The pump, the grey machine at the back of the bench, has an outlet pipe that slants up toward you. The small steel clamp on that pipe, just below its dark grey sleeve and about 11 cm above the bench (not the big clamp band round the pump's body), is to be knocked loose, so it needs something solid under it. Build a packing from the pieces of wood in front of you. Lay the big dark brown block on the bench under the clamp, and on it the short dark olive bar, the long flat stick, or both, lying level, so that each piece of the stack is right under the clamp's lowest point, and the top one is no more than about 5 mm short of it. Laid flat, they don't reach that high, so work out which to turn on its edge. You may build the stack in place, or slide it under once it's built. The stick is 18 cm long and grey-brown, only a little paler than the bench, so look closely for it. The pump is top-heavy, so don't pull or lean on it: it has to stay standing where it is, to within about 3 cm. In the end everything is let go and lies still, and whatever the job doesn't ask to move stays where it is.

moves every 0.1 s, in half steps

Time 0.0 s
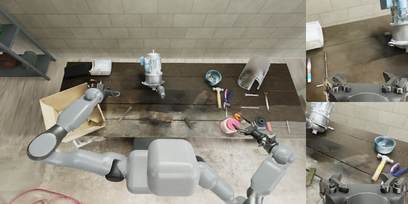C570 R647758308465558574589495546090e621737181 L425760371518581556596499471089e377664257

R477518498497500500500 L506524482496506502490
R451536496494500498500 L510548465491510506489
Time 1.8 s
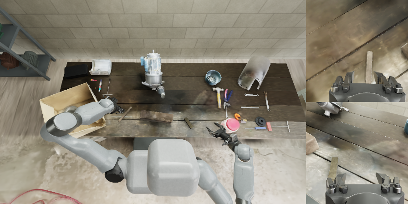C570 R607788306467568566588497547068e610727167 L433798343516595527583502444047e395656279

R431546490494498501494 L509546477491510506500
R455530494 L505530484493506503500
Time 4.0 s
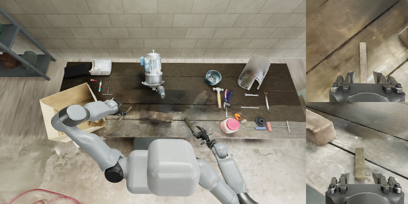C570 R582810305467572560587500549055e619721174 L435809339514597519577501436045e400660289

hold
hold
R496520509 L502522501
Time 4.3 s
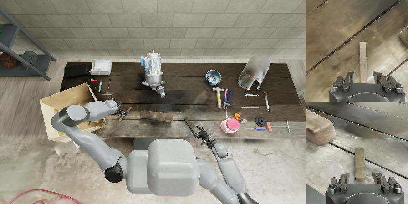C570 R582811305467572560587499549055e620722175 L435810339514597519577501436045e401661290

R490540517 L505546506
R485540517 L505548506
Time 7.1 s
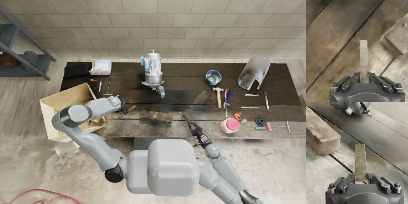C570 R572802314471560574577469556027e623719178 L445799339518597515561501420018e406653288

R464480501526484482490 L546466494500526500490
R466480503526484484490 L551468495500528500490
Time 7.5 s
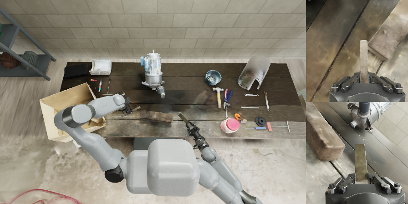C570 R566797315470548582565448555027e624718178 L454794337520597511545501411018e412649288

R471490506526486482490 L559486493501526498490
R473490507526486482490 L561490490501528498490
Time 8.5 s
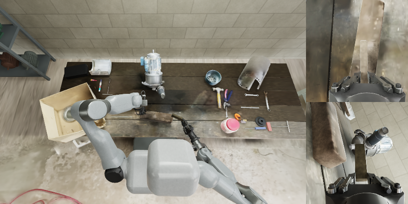C570 R555794320457516589527408530027e628730187 L484791332523597500498501400018e427649296

R485510511528486481490e490548507 L565496492500526497490
R486508512528488481490 L565496492500526500490
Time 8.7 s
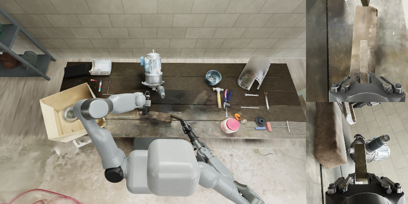C570 R553794320453510588519404521027e627735188 L490791331523597498489500401018e429651298

R483508513528486481490 L540498499501516498490
R477510511527486483490 L516498502e475524511
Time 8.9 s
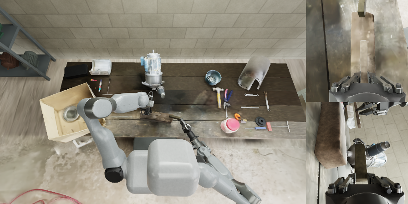C570 R551795321449504586511401512027e626739190 L493790331523597497484501401018e430652299

R472514512521490485490e467560494 Le460526511
R470514511514494491490e455562480 L506500499
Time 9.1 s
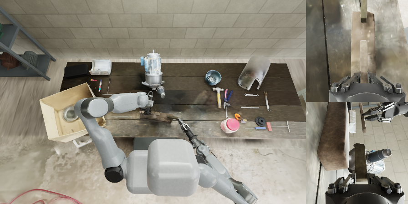C570 R547796322445502584505400505027e623744190 L493790331524597497485501401018e427654300

R477508511511498495490 L504500501
R481508509508498496490
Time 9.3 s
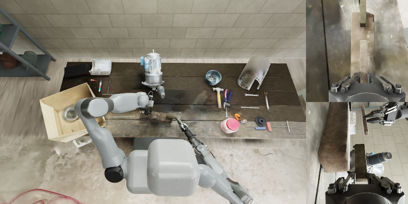C570 R545797323444500583504400502027e620749189 L493790331524597497484501401018e427654300

R484506505505498496490e461538482
R490504503e456534473 Le484514505
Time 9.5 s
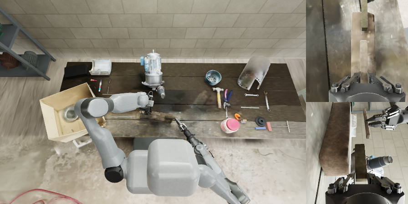C570 R543798323443499582502400501027e618752188 L493790331524597497484501401018e426654300

R501506506 Le484514505
R499510504
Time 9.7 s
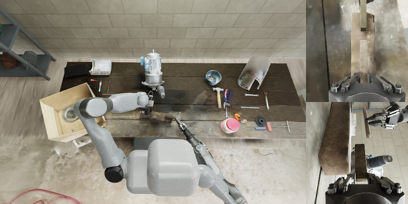C570 R543798323444499583502400500027e614754186 L493790331524597497484501401018e425655300

R496514502e468526487
R496514499502500501490e460528481
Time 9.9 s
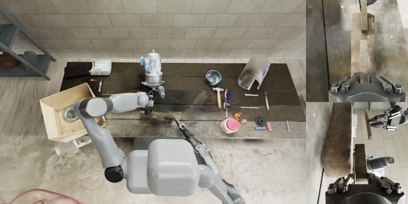C570 R542799323443499582502400500027e612756185 L493790331524597497484501401018e425655300

R502512504
R502510504
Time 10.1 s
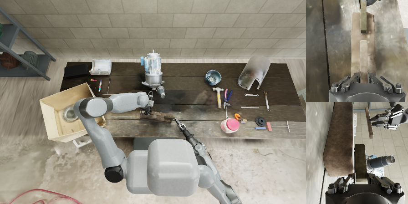C570 R542800323444498583502400500027e610757184 L493790331524597497484501401018e425655300

R499506502
Re483508490
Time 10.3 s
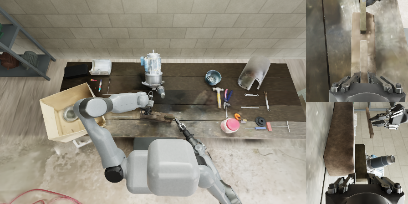C570 R542801323444498583503400499027e609758184 L493790331524597497484501401018e425655300

Re483508490
R503500502
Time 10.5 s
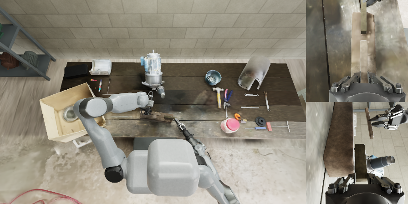C570 R542800323444498583503400499027e608759183 L493790331524597497484501401018e425655300

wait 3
R500504500
R500504500
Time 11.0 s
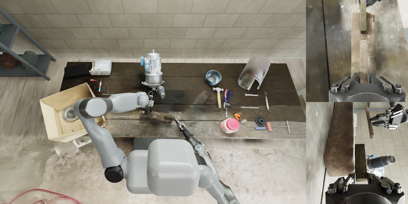C570 R542801323444498583503400500027e607759183 L493790331524597497484501401018e425655300

R500504500501500498520
R500502500501500498520e486506492
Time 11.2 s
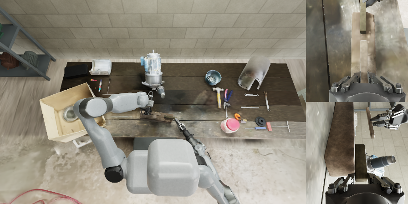C570 R542801323444498583502400499035e607759183 L493790331524597497484501401018e425655300

R500502500500500500516e486506492
R502500501500502500505
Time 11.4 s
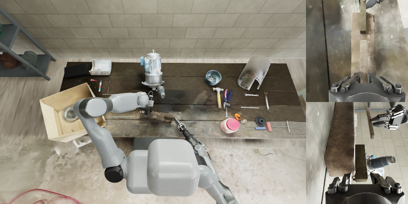C570 R542801323444498583502400499045e606760182 L493790331524597497484501401018e425655300

hold
hold
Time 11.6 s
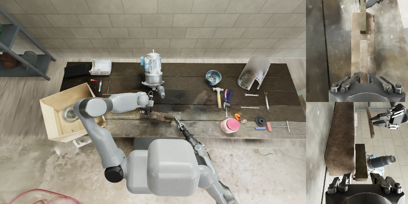C570 R542801323444498583502400499045e606760182 L493790331524597497484501401018e425655300

hold
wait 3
Re487506493
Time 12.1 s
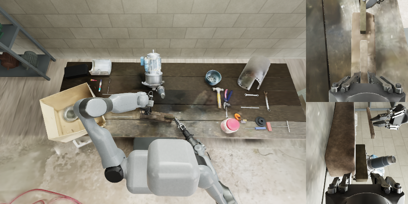C570 R542801323444498583502400499045e605760182 L493790331524597497484501401018e425655300

Re489506495
hold
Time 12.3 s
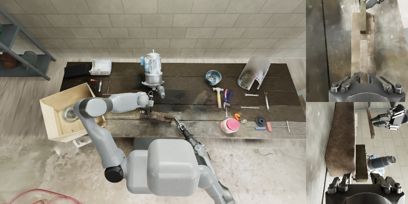C570 R542801323444498583502400499045e604760181 L493790331524597497484501401018e425655300

hold
hold
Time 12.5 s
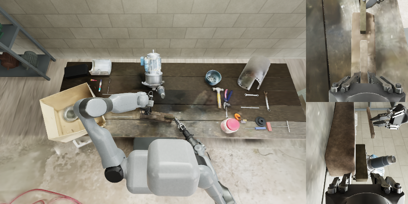C570 R542801323444498583502400499045e604760181 L493790331524597497484501401018e425655301

hold
R522500496 L529502494
R546502491 L559502491
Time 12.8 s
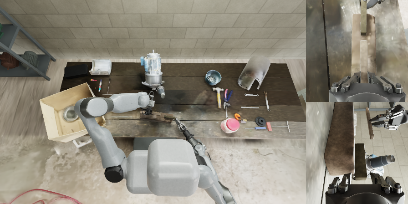C570 R544801323444498583503400499045e605760181 L497790330524597497485501401018e427656301

R550504492 L563502488
R550494492 L562502493
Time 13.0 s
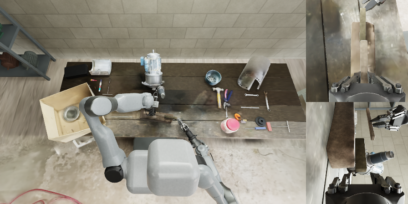C570 R549801322444498583502400499045e607757181 L503791329524597497484501401018e431657303

R556478491 L567502492
R550478492 L563500491
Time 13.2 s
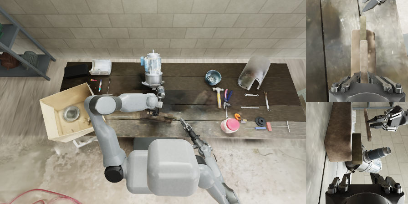C570 R555799321444498583502400499045e609754180 L510791328524597497484501401018e435657305

R547472492 L560502492
R552462493 L567502492
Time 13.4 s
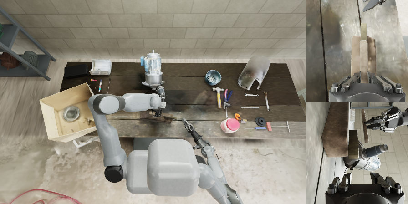C570 R559795321444498583503400499045e611751179 L515791327524597497485501401018e439658306

R546464494 L561502490
R524482495 L555502493e531518515
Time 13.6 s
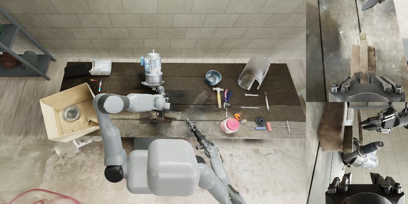C570 R563792320444498583502400499045e613748179 L521791326524597497484501401018e444660308

R507496497 L549504494e528520515
Re514490508 L550506492
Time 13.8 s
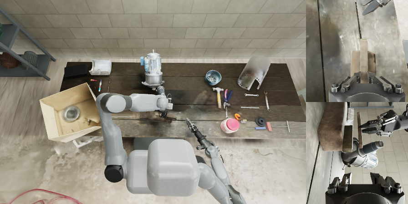C570 R564792320445498583502400499045e613747179 L526792326524597497484501401018e446661309

Re516490509 L530504497
R497502498 L522506496
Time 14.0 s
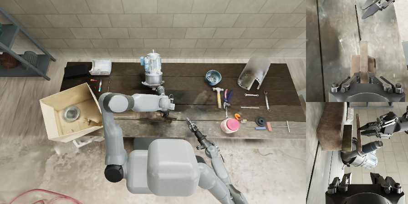C570 R564792320444498583502400499045e614746179 L529792325524597497484501401018e448662310

L521508498
L524508495
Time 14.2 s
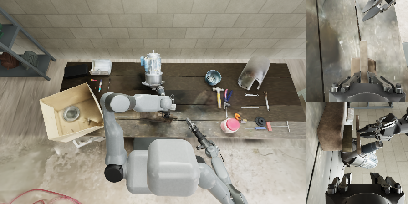C570 R564792320444498583502400499045e614746179 L531793325524597497484501401018e450663310

L518506498
L514506498
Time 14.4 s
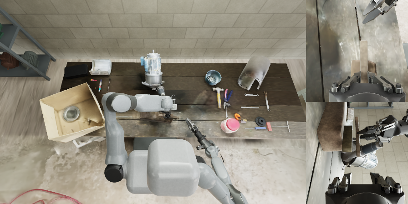C570 R564792320444498583502400499045e614746179 L532793325524597497484501401018e451664311

L511504498
L507506497
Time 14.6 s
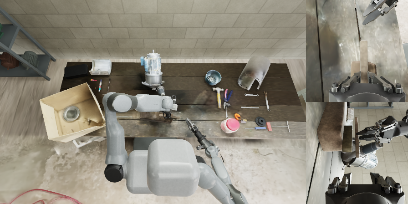C570 R564792320444498583502400499045e615746180 L533794325524597497484501401018e452664311

Re510492507 L506510499
Re510492507 L504512498
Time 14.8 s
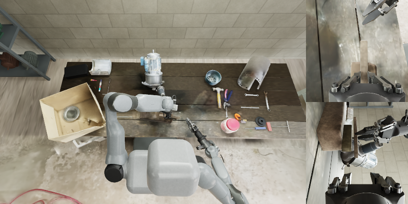C570 R564792320444498583502400499045e615745180 L534795324524597497484501401018e452665311

L503512500e497514508
L500506500
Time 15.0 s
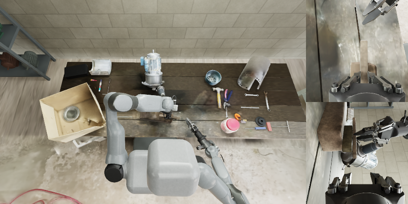C570 R564792320444498583502400499045e616745180 L534796324524597497484501401018e452666312

L503502500
hold
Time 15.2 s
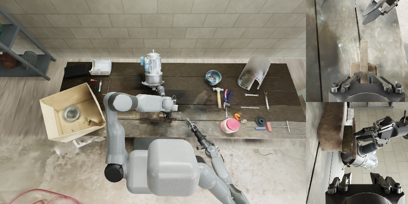C570 R564792320444498583502400499045e616745180 L534796324524597497484501401018e452667312

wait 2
L500502500
hold
L500502500500500500523
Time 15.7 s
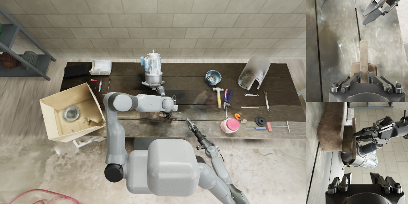C570 R564792320444498583502400499045e616745180 L534796324524597497484501401019e452667312

L500502500500500500523
L500502500500500500519
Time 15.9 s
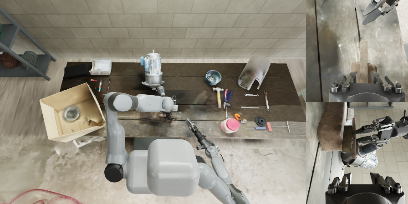C570 R564792320444498583502400499045e616745180 L534796324524597497484501401036e452667312

L500500500500500500506
hold
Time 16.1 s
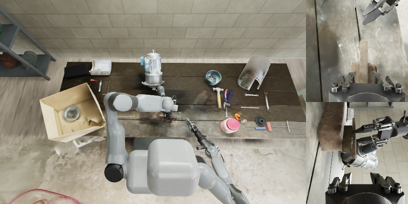C570 R564792320444498583502400499045e616745180 L534796324524597497484501401039e452667312

hold
hold
hold
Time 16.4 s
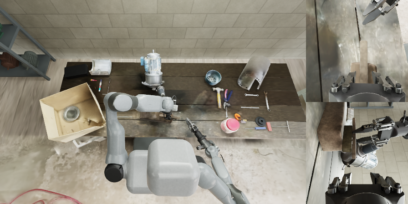C570 R564792320444498583502400499045e616745180 L534796324524597497484501401039e451667312

L472498505498500489521
L445498507496500478521
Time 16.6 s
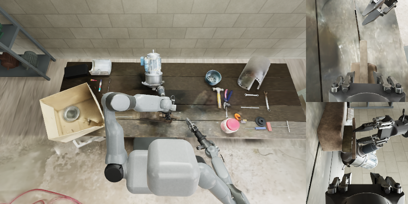C570 R564792320444498583502400499045e616745180 L532796325530595497484501401051e446667312

L420502511496498475535
L426502503494500474525
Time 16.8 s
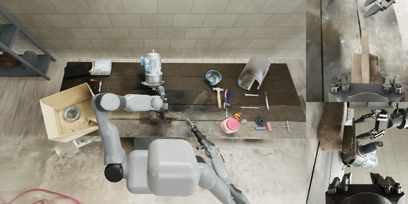C570 R564792320444498583502400499045e616745180 L524795327539592496484502401071e434668311

L453502500496498485516
L461508499497498488513e433526491
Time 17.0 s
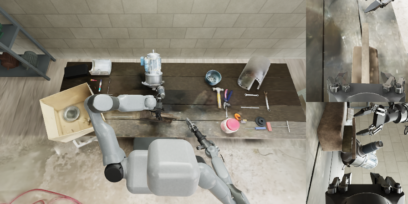C570 R564792320444498583502400499045e616745180 L519796328544590495485502401081e426670310

L464508499496502485510e430530491
L454512502495498486507
